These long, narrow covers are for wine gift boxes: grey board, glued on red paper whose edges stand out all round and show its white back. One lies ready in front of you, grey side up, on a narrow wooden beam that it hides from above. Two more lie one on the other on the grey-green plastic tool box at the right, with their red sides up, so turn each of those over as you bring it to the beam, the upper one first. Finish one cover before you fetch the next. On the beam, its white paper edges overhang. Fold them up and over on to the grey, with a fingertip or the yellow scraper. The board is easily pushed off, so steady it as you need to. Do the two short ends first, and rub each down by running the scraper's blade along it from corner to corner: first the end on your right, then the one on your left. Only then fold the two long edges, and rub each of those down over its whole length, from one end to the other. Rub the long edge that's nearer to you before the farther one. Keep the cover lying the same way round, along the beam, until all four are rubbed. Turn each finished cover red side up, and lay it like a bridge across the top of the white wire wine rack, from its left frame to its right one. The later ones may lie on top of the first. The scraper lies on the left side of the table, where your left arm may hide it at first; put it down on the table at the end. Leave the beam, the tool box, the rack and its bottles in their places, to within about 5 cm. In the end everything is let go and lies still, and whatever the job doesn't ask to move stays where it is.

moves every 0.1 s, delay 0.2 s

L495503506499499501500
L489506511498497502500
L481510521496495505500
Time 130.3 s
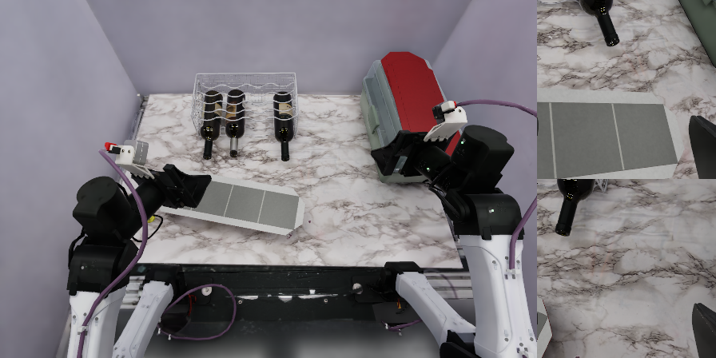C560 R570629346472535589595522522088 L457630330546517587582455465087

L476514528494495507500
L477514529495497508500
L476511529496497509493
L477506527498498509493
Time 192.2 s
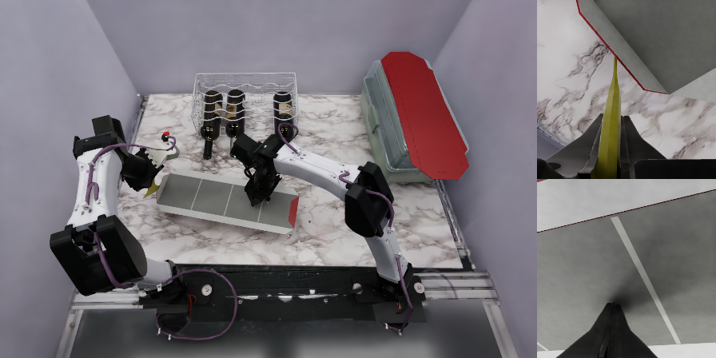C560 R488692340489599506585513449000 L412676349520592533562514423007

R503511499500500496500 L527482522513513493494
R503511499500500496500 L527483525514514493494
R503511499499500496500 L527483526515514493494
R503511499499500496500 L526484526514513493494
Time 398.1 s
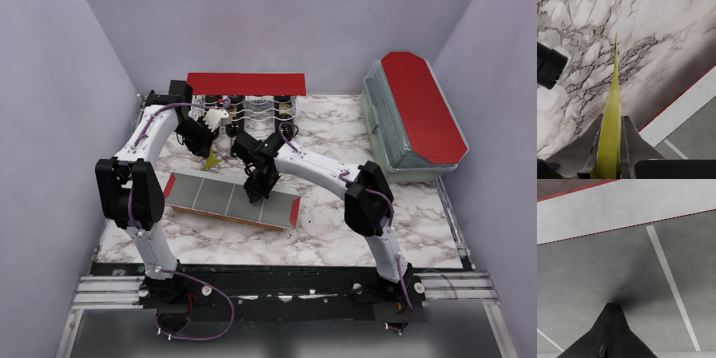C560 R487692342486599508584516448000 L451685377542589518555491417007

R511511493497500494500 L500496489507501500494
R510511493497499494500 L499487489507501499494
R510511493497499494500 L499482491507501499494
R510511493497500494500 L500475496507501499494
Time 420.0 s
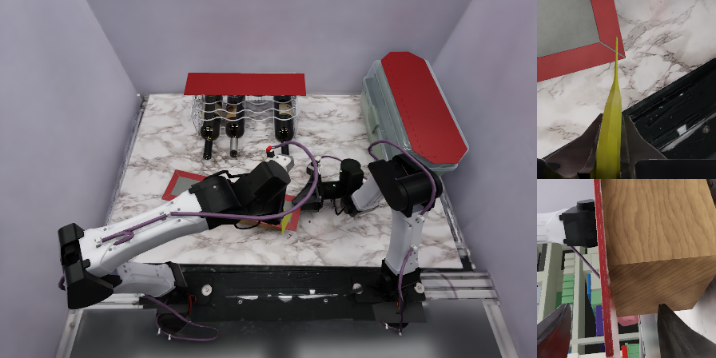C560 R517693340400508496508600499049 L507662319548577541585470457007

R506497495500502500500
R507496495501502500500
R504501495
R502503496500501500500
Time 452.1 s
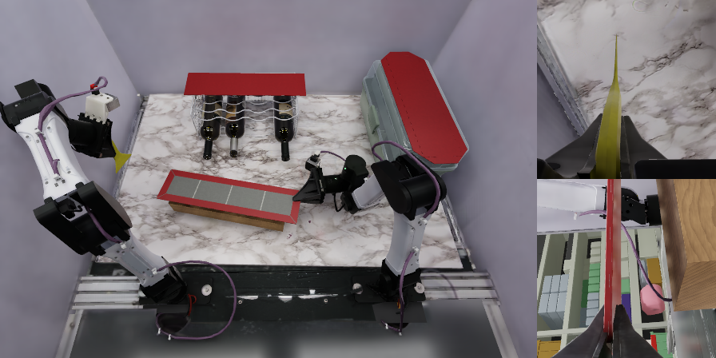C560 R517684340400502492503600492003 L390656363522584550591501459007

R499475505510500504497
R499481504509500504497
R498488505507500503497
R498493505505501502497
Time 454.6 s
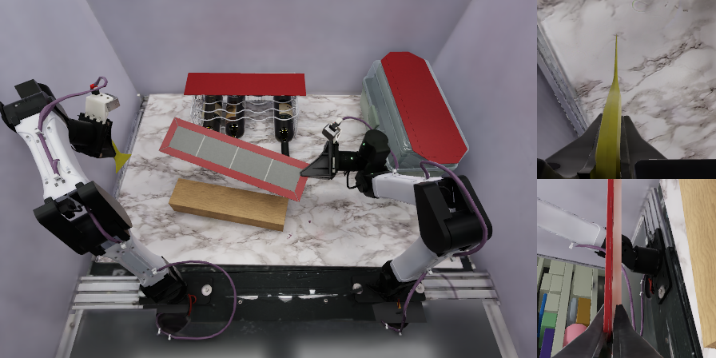C560 R522660352401502511506594535003 L391656363522584550591500459007

R517461522523513496497
R516459522524513496497
R514464518521510496497
R511469514518508497497
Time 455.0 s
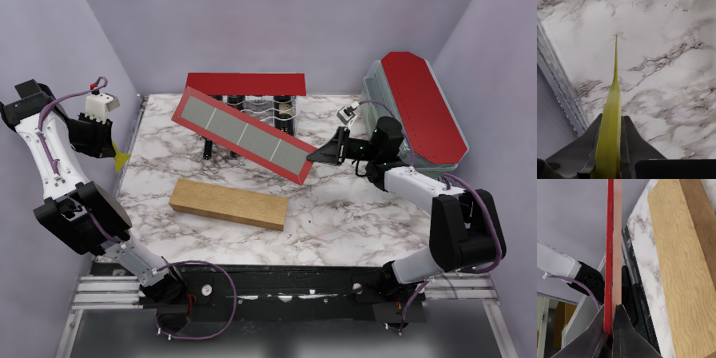C560 R527650360403503526516584551003 L391656363522584550591500459007

R508479507528505493497
R505486502540502488497
R503489499557500482497
R502488497569499477497
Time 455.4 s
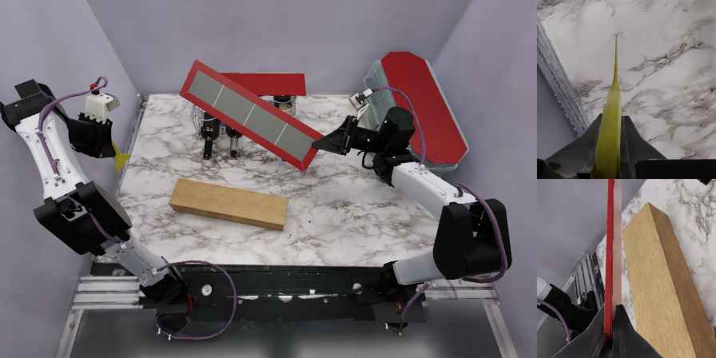C560 R529645364406503533525571566003 L391656363522584550591500459007

R501489497578499475497
R500491496581498473497
R498496495582497471497
R499501496582498471497
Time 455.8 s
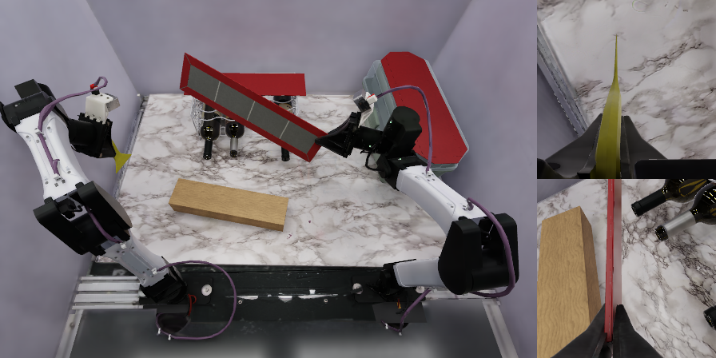C560 R531642364406501535535509593003 L391656363522584550591500459007

R499503497580499471497
R500502498579499472497
R499496498572499476497
R499492497565498479497
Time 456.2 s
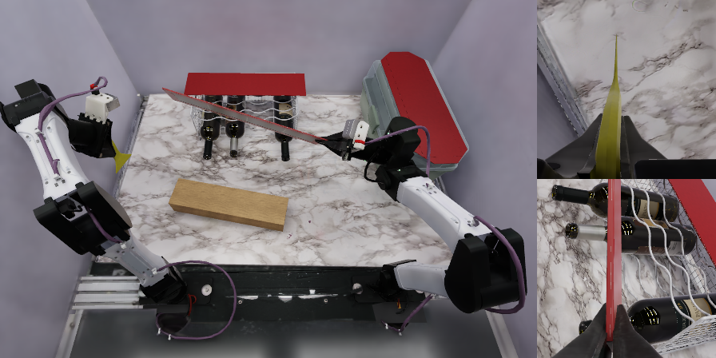C560 R530645364406503534525437573003 L391656363522584550591500459007

R498490508548498486497
R497489518534497492497
R496490531524497496497
R496492541517497498497
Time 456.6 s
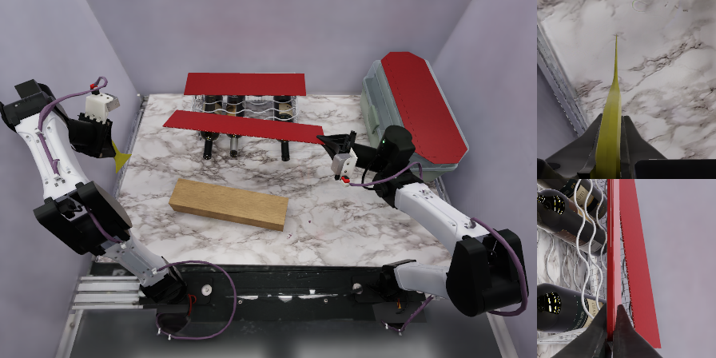C560 R531645366406504535509407534003 L391656363522584550591500459007

R496487543517497499497
R498482530515496500497
R498482529515496501497
R497483530514495501497
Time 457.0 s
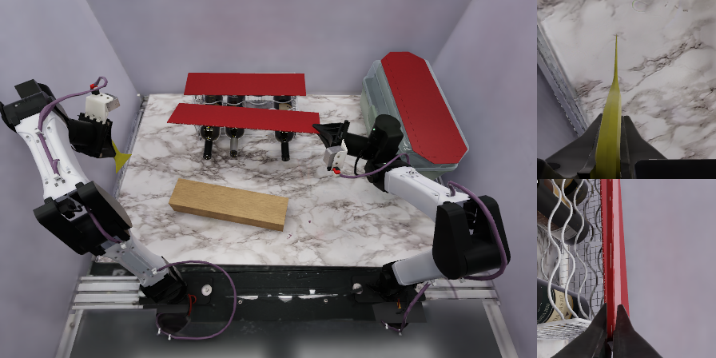C560 R530648381407505536505404526003 L391656363522584550591500459007

R496486538514494500497
R498489530511495500497
R499490529510496500497
R498490530511496500497
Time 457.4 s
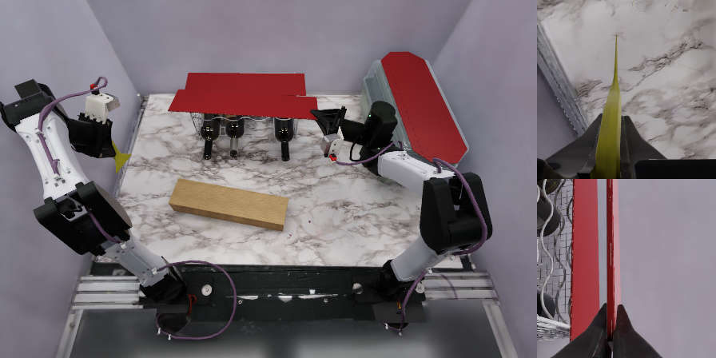C560 R529647392406502535504402517003 L391656363522584550591500459007

R496488537512495500497
R498491530510496500497
R500497530509496499497
R500498530509496499497
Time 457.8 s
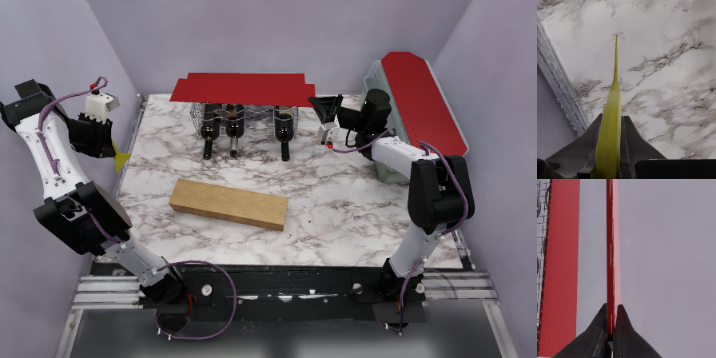C560 R528647404406500534503401510003 L391656363522584550591500459007

R498499537509496499497
R499512534506497499497
R500522526503497498497
R500525518501497498497
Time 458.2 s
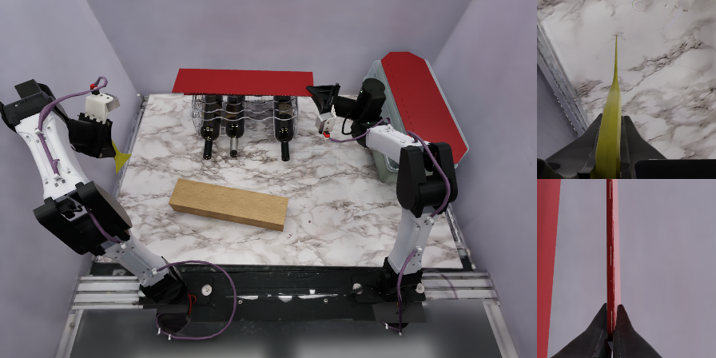C560 R527647416406499533502400501003 L391656363522584550591500459007

R500521513501497499497
R500513510501497500497
R500507507502497500497
R501504505502497500497
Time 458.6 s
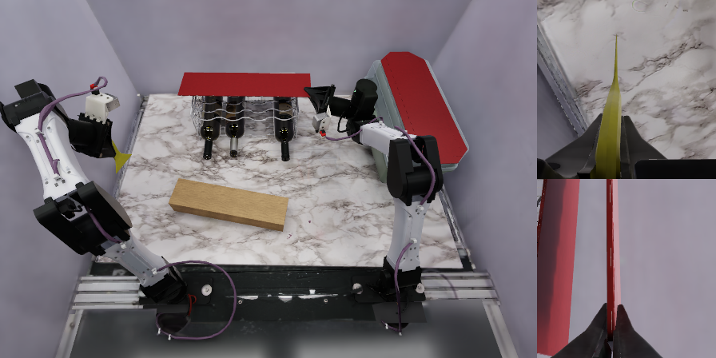C560 R527657421406501533500400502003 L391656363522584550591500459007

R501501504503497500497
R501502503502497500497
R501503503502497500497
R501504503501497500497
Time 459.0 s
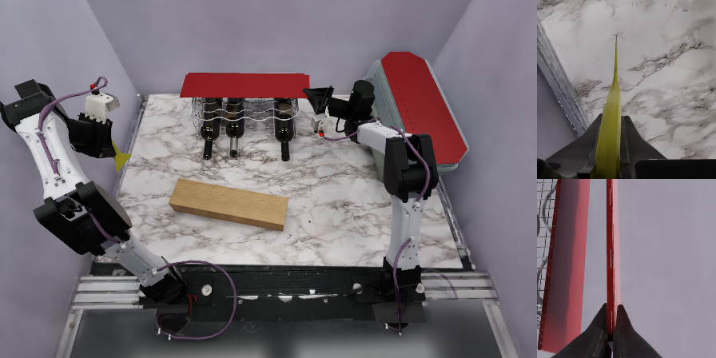C560 R527659424405501533499400501003 L391656363522584550591500459007

R501505503501497500497
R501502501501497501497
R501500499501497501497
R501497498501497501497
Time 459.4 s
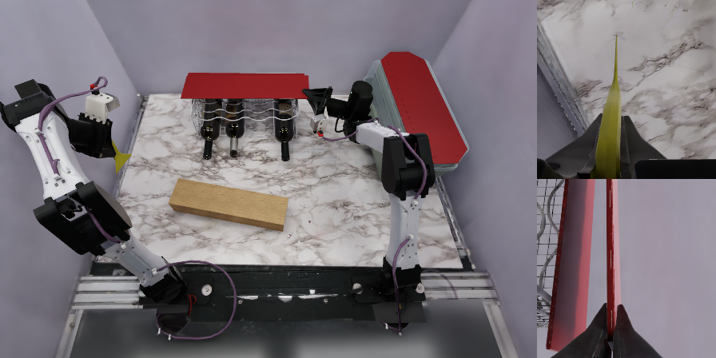C560 R527662425405502533498400501003 L391656363522584550591500459007

R502495498501497501497
R502495498501497501497
R502495498501497501497
R501495498501497501497
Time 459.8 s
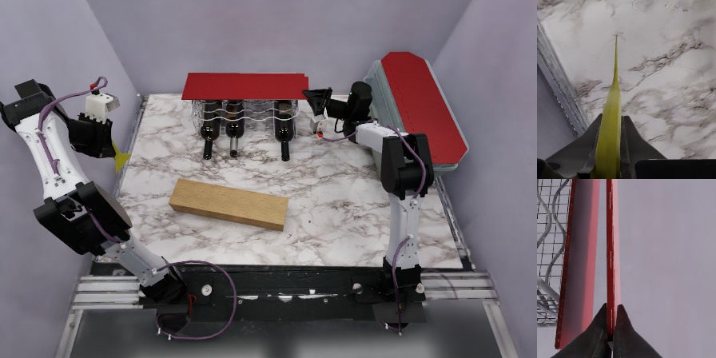C560 R527662425405502532498400501003 L391656363522584550591500459007

R500496498
R499498499
hold
hold
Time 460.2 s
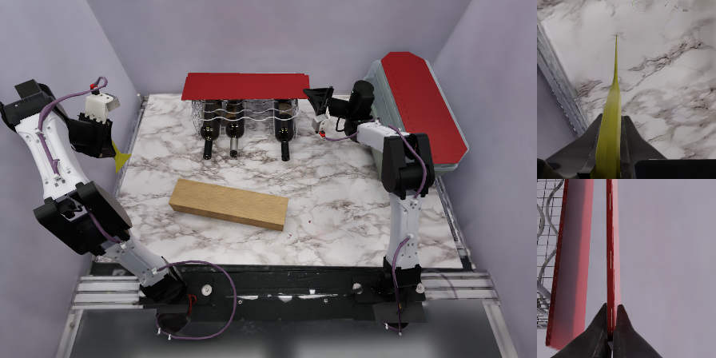C560 R527661425405501530499400499003 L391656363522584550591500459007

hold
hold
hold
hold
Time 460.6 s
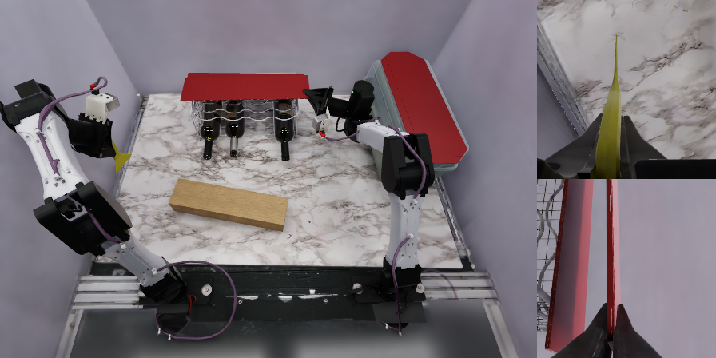C560 R527661425404501529499400500003 L391656363522584550591500459007

R499504502
R497508504500501499497
R496514506
R495518505500502499497
R496518505
R497513504502502498497
R498509503503502498497
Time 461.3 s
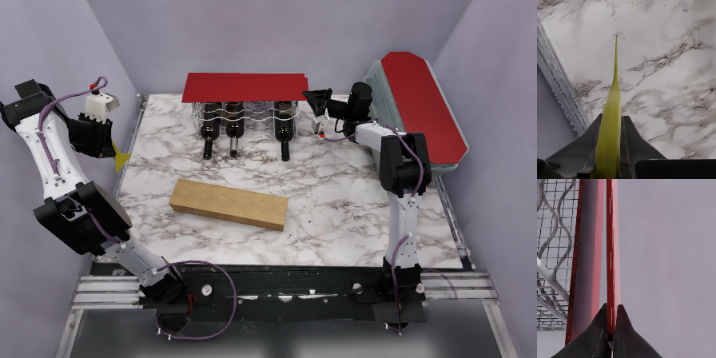C560 R527666426405502530499400502003 L391656363522584550591500459007

R498509502502502498497
R498512502
R498515502
R498517502499502497497
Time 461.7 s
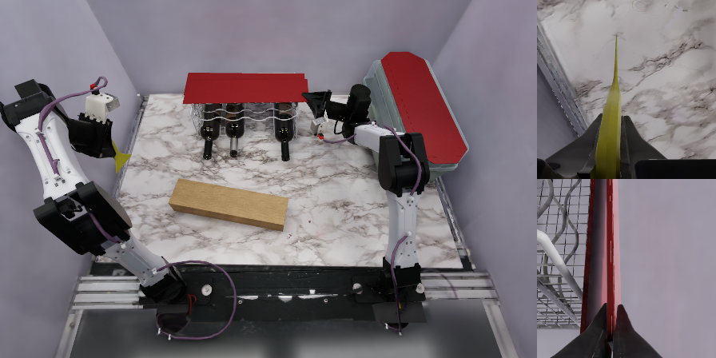C560 R527667427405501530499400500003 L391656363522584550591500459007

R498518501499502497497
R498516501498502497497
R498516501497502497497
R498516501497502498497
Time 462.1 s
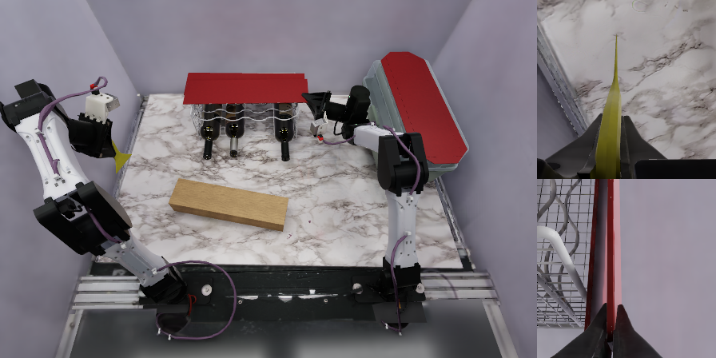C560 R527667427405501530498400497003 L391656363522584550591500459007

R498517501496502498497
R498517501496502498497
R498516501496502498497
R498515501496502498497
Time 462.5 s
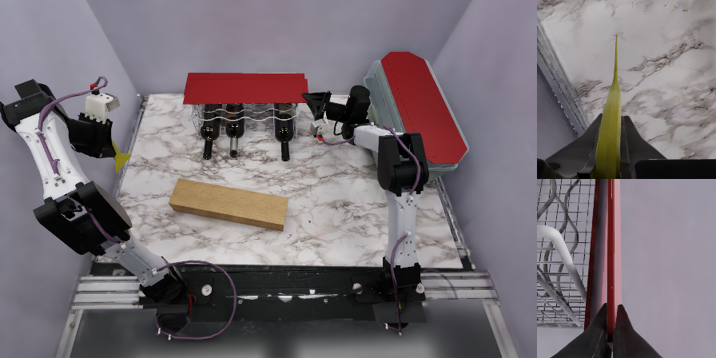C560 R527668427405501530497400497003 L391656363522584550591500459007

R498514500496501498497
R498513500496501499497
R499512500496501499497
R499511500496501499497
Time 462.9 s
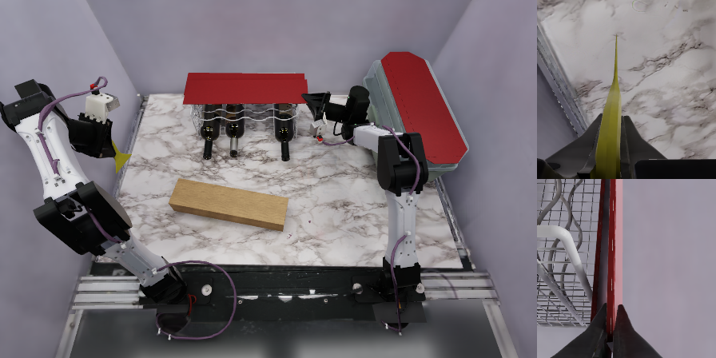C560 R527669427405502531496400497003 L391656363522584550591500459007

R499509499497500499497
R500507499
R500505499
R500504499
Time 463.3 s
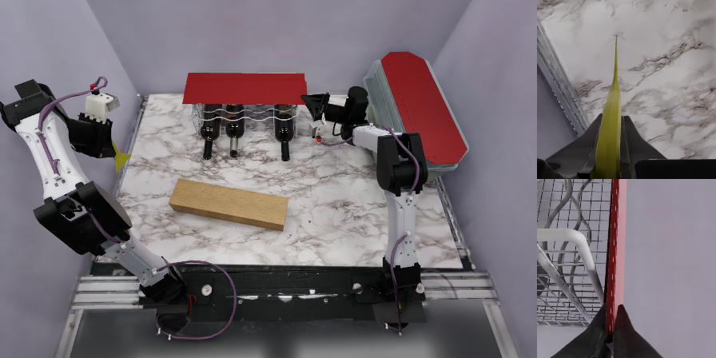C560 R527670427405504532496400499003 L391656363522584550591500459007

R500503499
R500503499
R500502499
R500502499
R500502499
R500502499
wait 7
R500501499499500500540
R500501499499500500540
R500499499500500501540
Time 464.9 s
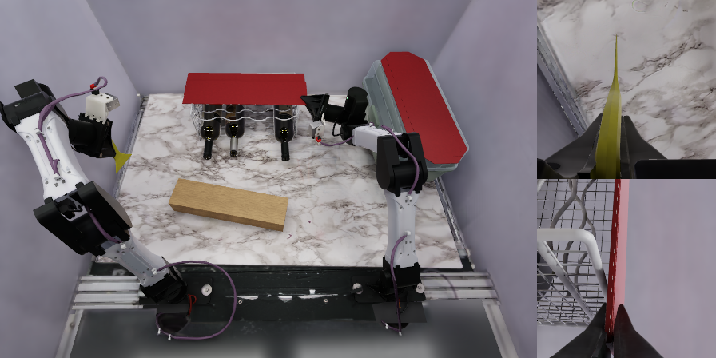C560 R527671427405504532495400500008 L391656363522584550591500459007

R500491500503500501513
R500486501505500501510
R500485501505500501500
R500485501505500501500
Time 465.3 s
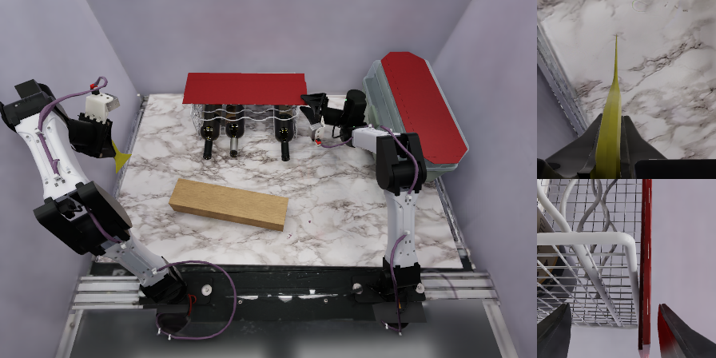C560 R527675427405506531495400504053 L391656363522584550591500459007

R500486501504500501500
R500488501503500501500
R500490501
R500491501
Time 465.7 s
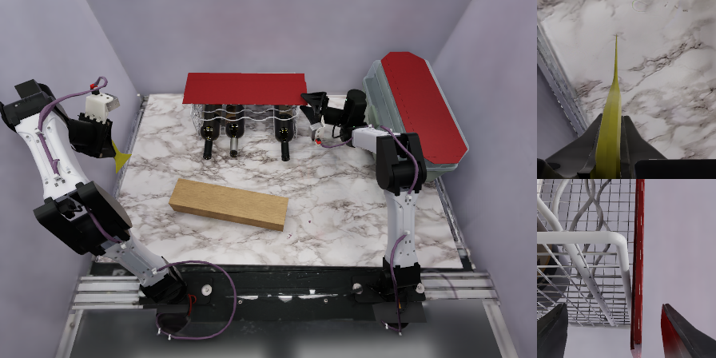C560 R527674427405505532495400502053 L391656363522584550591500459007

R502489496503499501500
R503487491505499501500
R508486480506499501500
R512488469504499500500
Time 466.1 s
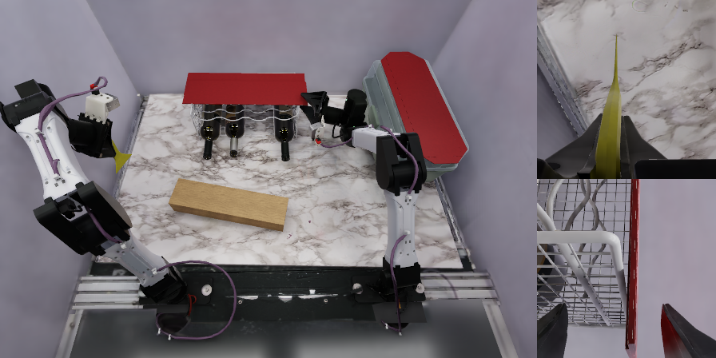C560 R527673427405504532496400500053 L391656363522584550591500459007

R514485459503499500500
R513480454504500500500
R513480461504500500500
R512479462501501500500
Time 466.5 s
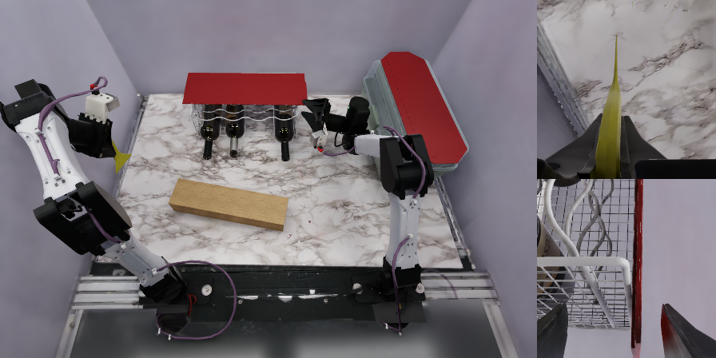C560 R528673416405505531496400501053 L391656363522584550591500459007

R511479463498502500500
R510485466495502500500
R511472467495505500500
R511465468495506500500
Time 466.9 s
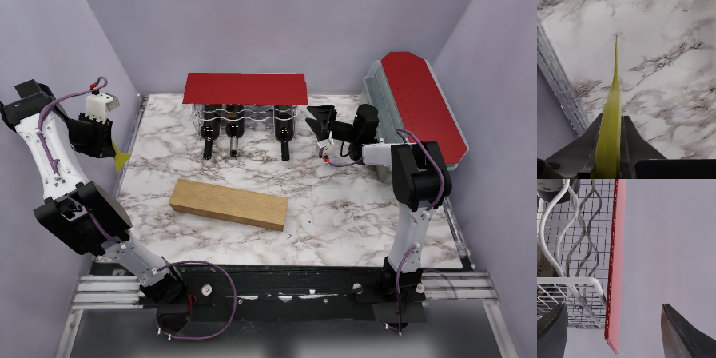C560 R530667403405504531496400501053 L391656363522584550591500459007

R519466470493513500500
R525467475494518501500
R534480483492524501500
R540493488490528501500
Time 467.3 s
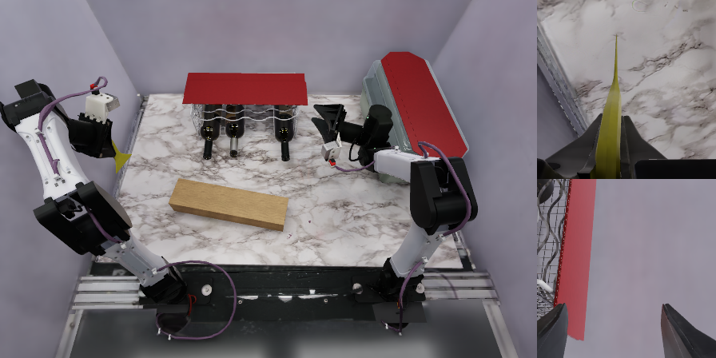C560 R534651393408502539497400499053 L391656363522584550591500459007

R544500492488531501500
R548500492488532501500
R550498492489533501500
R551498492490533501500
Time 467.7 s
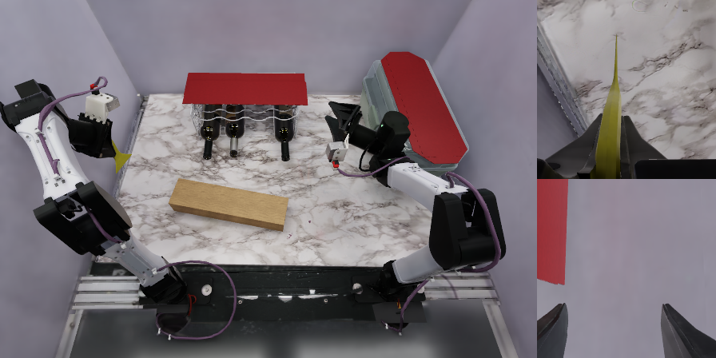C560 R543643388420502559499400503053 L391656363522584550591500459007

R551501491490533501500
R551503491489533501500
R550503489489533501500
R549502488490532500500
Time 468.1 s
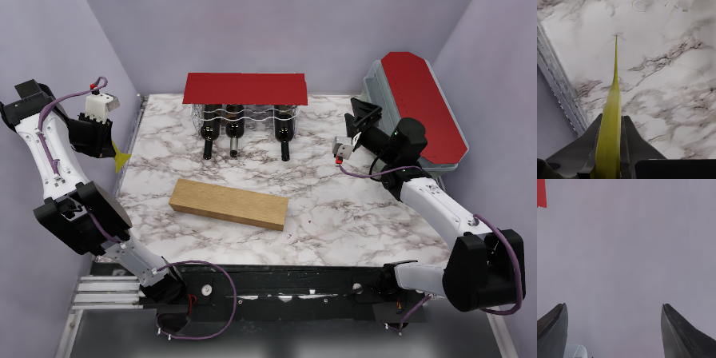C560 R555635383440502580503400505053 L391656363522584550591500459007

R550504485492530499500
R549506482494527497500
R539509485495521497500
R540514483495519496500
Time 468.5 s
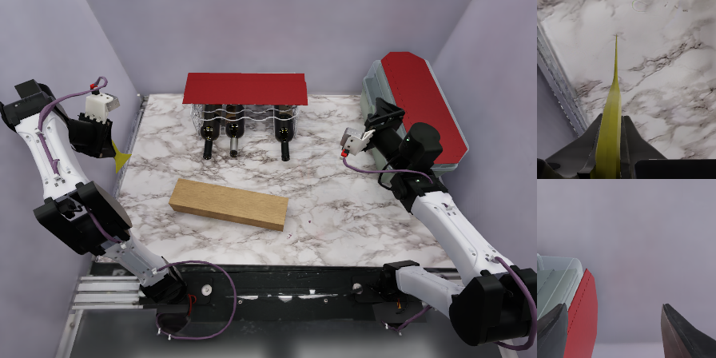C560 R569630378464503593506400506053 L391656363522584550591500459007

R542519482495518495500
R547521479495518495500
R549517477497519494500
R547514477498518495500
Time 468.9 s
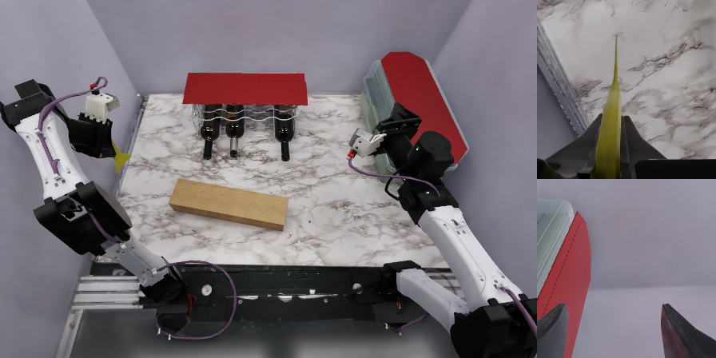C560 R579630372480504598505400505053 L391656363522584550591500459007

R546515478498517495500
R546517478497516495500
R546517477497516495500
R540515479497514496500
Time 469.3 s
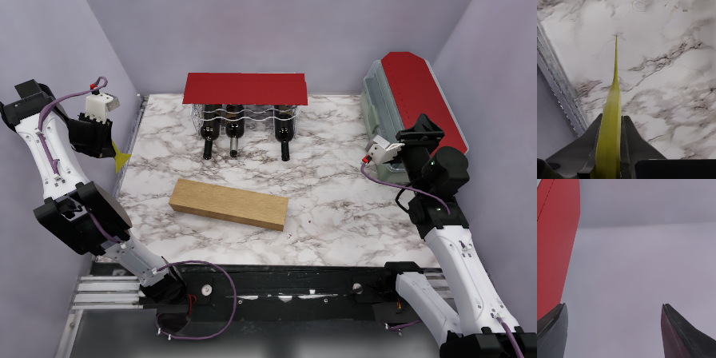C560 R593630364497501600503400502053 L391656363522584550591500459007

R538515479498513496500
R538515479498512496500
R536516480498511496500
R530522477499509497500
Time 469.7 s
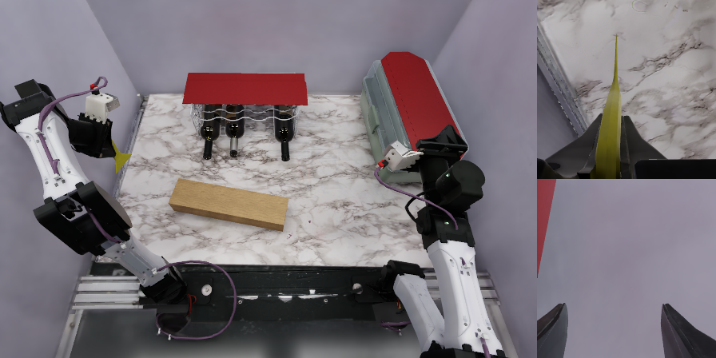C560 R606630355514499599501400499053 L391656363522584550591500459007

R523528476500507497500
R514527483500503497500
R509528489501502497500
R505528494503501497500
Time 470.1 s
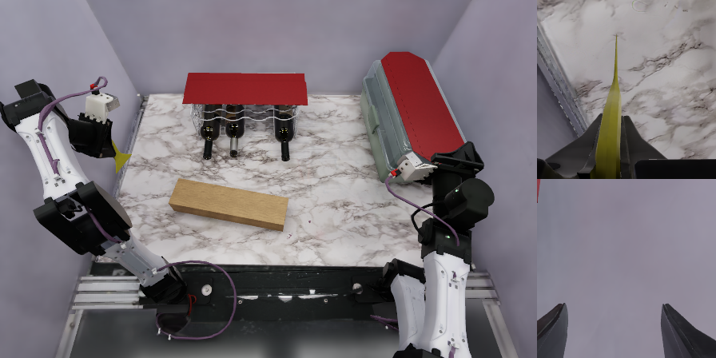C560 R615636346526497597499400497053 L391656363522584550591500459007

R504528498
R504526499
R504517502502502498500
R504519502502502498500
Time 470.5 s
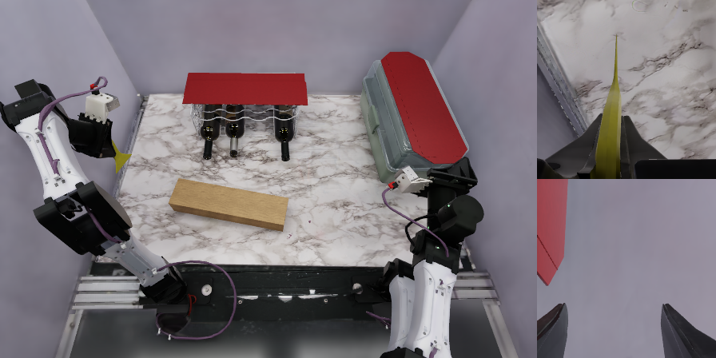C560 R616644344526496596499400497053 L391656363522584550591500459007

R504518502
R505516502499502499500
R504514502
R503514502498501500500
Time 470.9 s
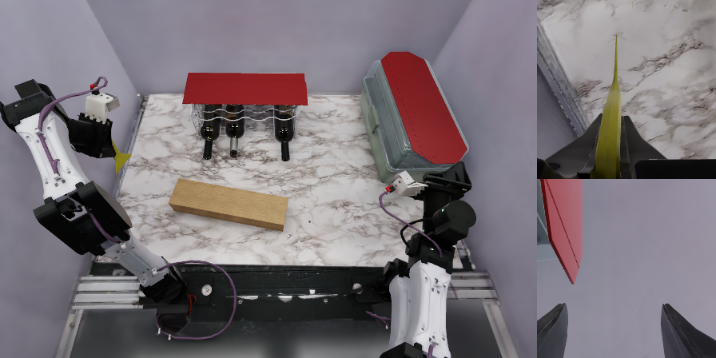C560 R617649345527495596498400495053 L391656363522584550591500459007

R503517502497501500500
R502517503496501500500
R502518503496500500500
R502517503496500500500
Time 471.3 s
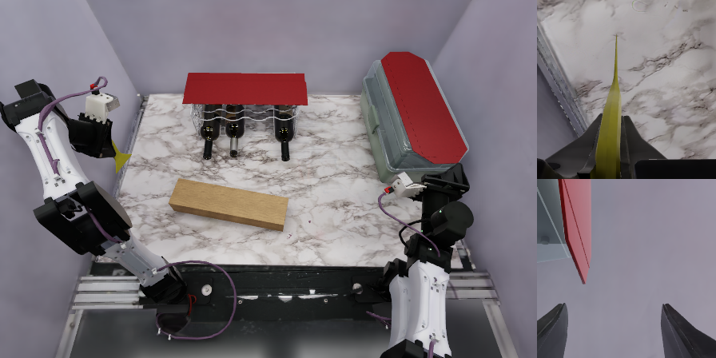C560 R617651345527496596498400496053 L391656363522584550591500459007

R501515502497500500500
R501511502
R501509502
R501508502
